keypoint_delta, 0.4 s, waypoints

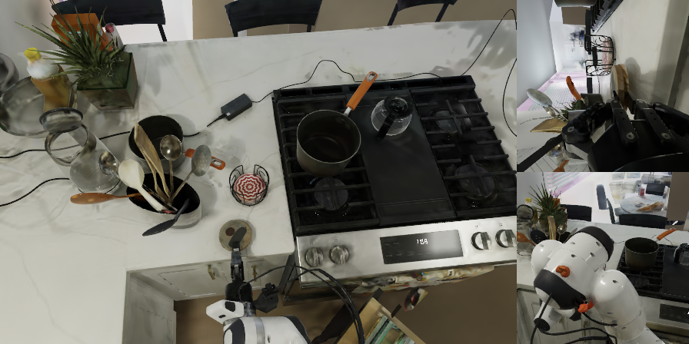R -66 998 266, -9 18 98, 1 98 -18, 20. Camera 1031, 0 89 46, 100 0 0

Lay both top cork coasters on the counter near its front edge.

R502500500497519496497480503
